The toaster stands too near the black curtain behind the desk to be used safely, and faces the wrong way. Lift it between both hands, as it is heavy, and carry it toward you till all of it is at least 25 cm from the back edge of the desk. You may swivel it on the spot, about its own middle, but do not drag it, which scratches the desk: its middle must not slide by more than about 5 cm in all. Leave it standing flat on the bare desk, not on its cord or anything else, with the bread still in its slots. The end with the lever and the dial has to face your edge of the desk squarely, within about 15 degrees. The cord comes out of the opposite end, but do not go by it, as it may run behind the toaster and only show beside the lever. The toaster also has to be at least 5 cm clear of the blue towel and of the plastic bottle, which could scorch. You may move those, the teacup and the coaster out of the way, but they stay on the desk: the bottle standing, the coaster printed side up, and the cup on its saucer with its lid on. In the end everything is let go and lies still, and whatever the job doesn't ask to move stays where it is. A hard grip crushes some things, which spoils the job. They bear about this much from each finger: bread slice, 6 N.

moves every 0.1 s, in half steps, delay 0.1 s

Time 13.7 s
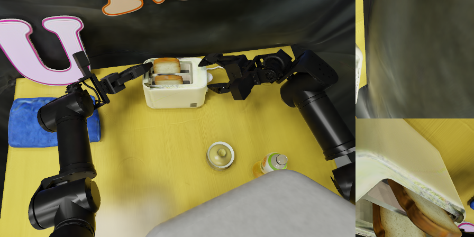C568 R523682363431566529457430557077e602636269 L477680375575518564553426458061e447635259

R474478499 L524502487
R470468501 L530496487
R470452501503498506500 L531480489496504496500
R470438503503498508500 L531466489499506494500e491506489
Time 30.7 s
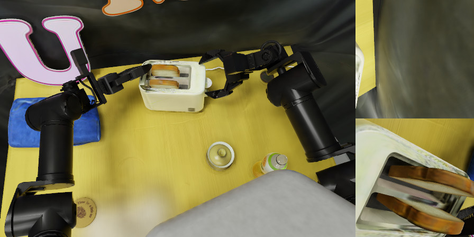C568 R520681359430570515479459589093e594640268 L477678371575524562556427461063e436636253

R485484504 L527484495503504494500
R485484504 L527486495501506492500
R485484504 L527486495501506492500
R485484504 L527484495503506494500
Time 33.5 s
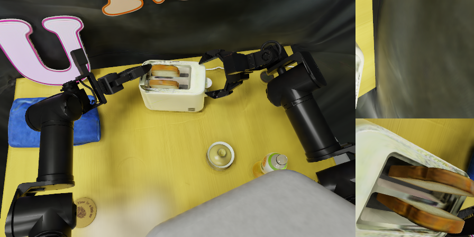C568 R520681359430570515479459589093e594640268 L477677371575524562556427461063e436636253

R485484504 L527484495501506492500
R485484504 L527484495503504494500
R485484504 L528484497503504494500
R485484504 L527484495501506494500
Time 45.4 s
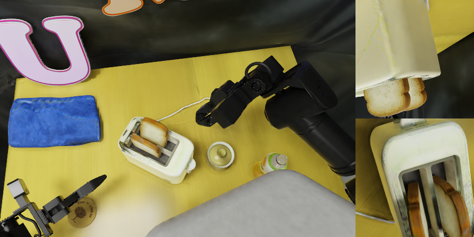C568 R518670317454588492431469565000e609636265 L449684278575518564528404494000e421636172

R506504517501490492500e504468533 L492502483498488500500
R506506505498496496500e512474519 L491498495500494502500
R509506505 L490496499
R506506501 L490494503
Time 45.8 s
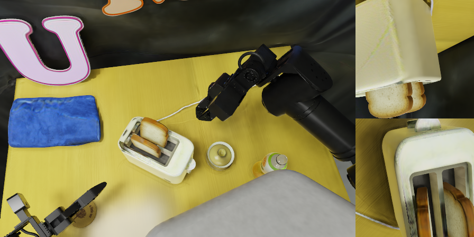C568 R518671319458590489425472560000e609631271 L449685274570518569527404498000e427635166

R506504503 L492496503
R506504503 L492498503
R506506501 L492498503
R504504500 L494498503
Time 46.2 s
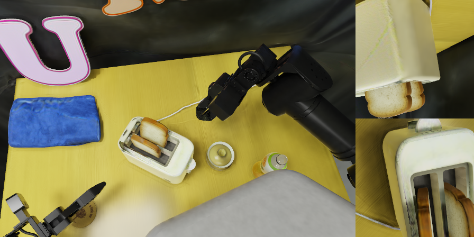C568 R519671320458590490425473560000e609630271 L448685274570518569527404498000e427635166

L496498504
hold
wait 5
R487516491 L510500523
R474532483 L517502544
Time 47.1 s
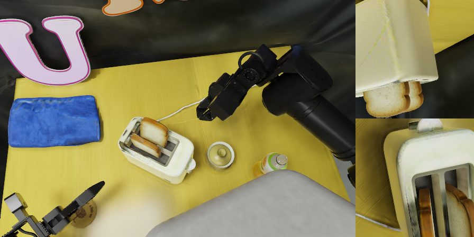C568 R519672320459591490426473561000e608631271 L448685276570519569529404498000e427637168

R463546472 L540502559
R461552470e490508497 L554508560
R467550472e492504499 L554506554
R474542477 L545506545
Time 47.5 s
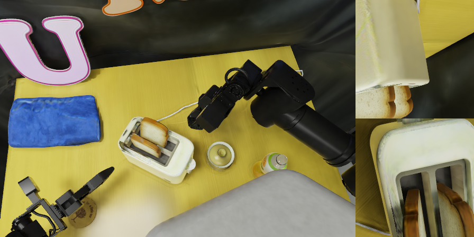C568 R511682314459590489425473561000e606634270 L456687288570519569529404498000e429642174

R479528486 L534504534
R482524484 L527502525
R485514488 L520502520
R488508485 L516502518
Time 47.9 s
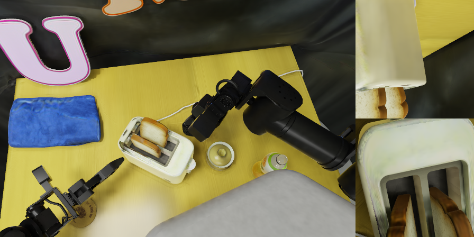C568 R509687312459591490425473561000e605635269 L460687293570519569528404498000e431646179

R490502485 L512500515
R490498483 L509498511e511510509
R492496483500500500500 L507496511
R494496481498502500500 L503496510
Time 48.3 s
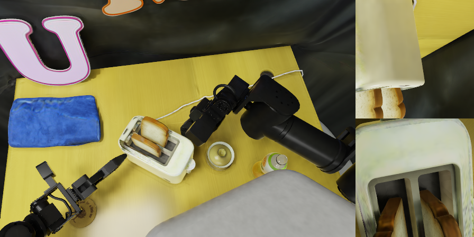C568 R508687310459591490426473562000e605636268 L462688296570519569528404498000e432647181

R495498475 L502494514
R495498473496502502500e511498495 L502496514500502498500
R495496471496504502500e511498495 L504494519500504498500
R495496469496502502500 L504496521500506500500
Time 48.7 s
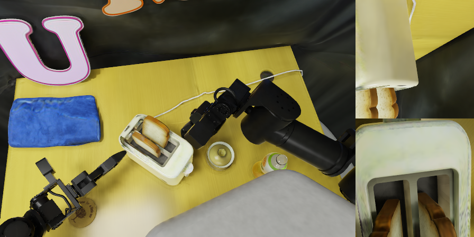C568 R508687307459591491428475565000e606636267 L461687299570519568528404498000e432648185

R494496467496504502500 L506494523
R494496467496506502500 L507496525500506498500
R492494463494506501500 L511496527500506498500
R492494461494506501500 L511496529500508498500
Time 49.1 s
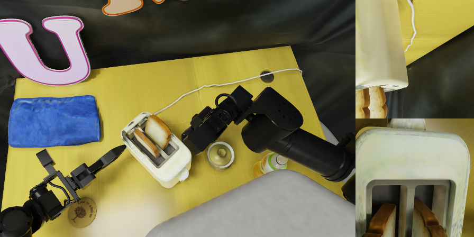C568 R508687303459591491432476569000e607637265 L461687303572519567528404497000e430649190

R490494463494506501500 L513498528500508498500
R488496462494506503500 L515498530500506498500
R486496462494508503500 L519498528500506498500
R484498462494508501500 L521500526500508500500
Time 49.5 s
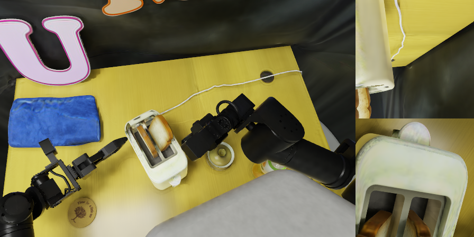C568 R508686297458590490438479576000e607639262 L462686310575519564528404496000e428649198

R480498462494506501500 L524502523500508500500
R478498461494506503500e492506497 L526500523500508498500
R477498467494504503500e494504499 L526502517500508498500
R481498474496504502500 L525502513500508498500
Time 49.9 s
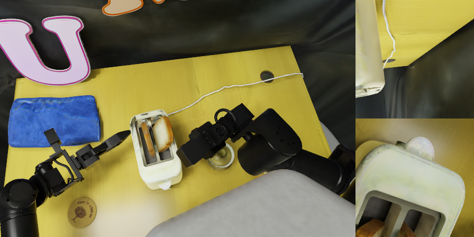C568 R506687292457590489442482580000e607640260 L464687315576519562529404495000e427649204

R484496484 L519502508500506498500
R485496486498500504500 L518502502
R501496494 L500502498
R514496500 L484502496e477486506
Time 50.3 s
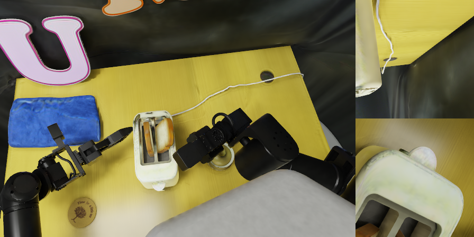C568 R504687289457589488444484581000e607641259 L466687317578518560528404493000e425648208

R526498503 L475504493e473484503
R530500505 L475508491
R549492507 L455504487
R569484512 L431496486
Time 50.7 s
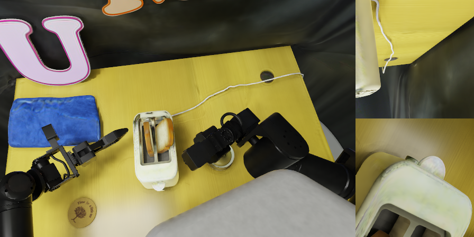C568 R511687289456589487444484581000e613638257 L459687316579518559527404493000e420645208

R581482517 L417490487
R579482515 L421488485
R559486513 L443492490
R537490510 L465498492
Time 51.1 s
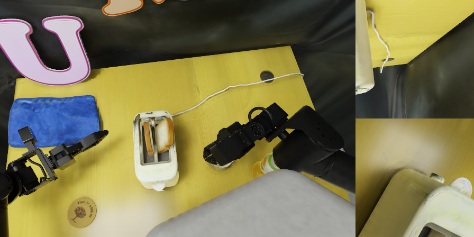C568 R526684292456589488444484581000e624632253 L443684314578518560528404493000e414640209

R514494504 L489500495
R504496502 L498502496
L504502498
R498498502 L504502498
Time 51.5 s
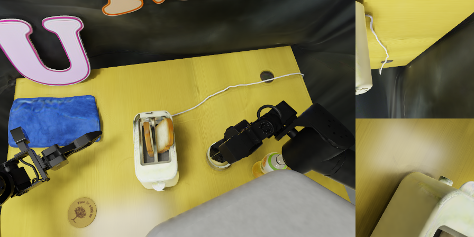C568 R528684293456589488444483581000e626630252 L442684313578518559528404493000e412639210

L504502498
L504502496
L502502498
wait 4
R502486500500500500540 L494490497500500500540
R506474501500500500540 L489478495500500500540
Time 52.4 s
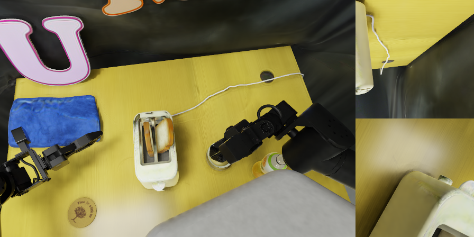C568 R528683292456589488444483581007e627630252 L442684313579518559527404494007e411638209

R510464503502500500540 L481468494500500500540
R511462505502500498540 L479468492500500500540
R509466505502500498540 L481472494500500502540
R508470505502500500540 L483478494500498502540
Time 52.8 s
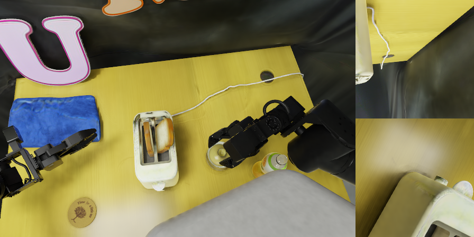C568 R530676293456589489444483581063e628629252 L439678312579518558527404494063e409636208

R506480503500500500530 L488484497500498500529e483482490
R504488502500500500517 L492494497500500500516e483482492
R502496502500500500507 L496506496498502502507
L500504496
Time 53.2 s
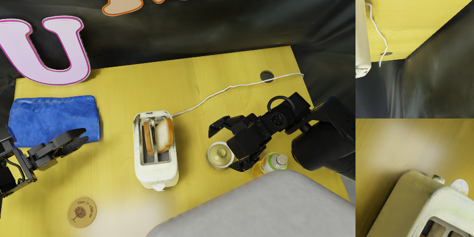C568 R530674293456589488444483581092e628628253 L437675311579518559527404494092e407634207

hold
hold
hold
hold
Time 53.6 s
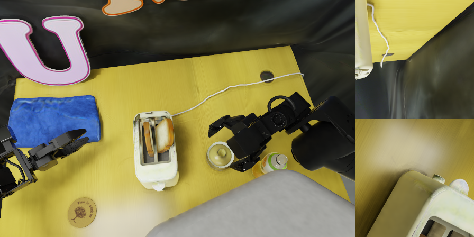C568 R530674293456589488444483581093e628628253 L437676311579518559527404494093e407634207

hold
hold
hold
hold
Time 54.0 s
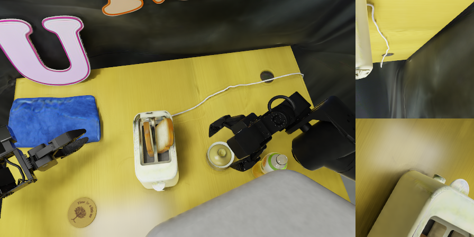C568 R531673293456589488444483581093e628628253 L437676311579518559527404494093e407634207

hold
hold
hold
hold
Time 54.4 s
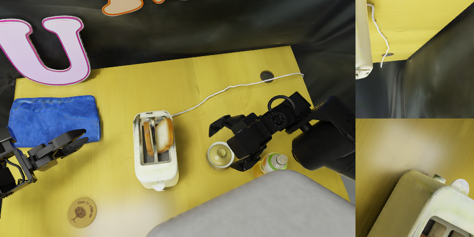C568 R531673293456589488444483581093e628628253 L437676311579518559527404494093e407634207

done
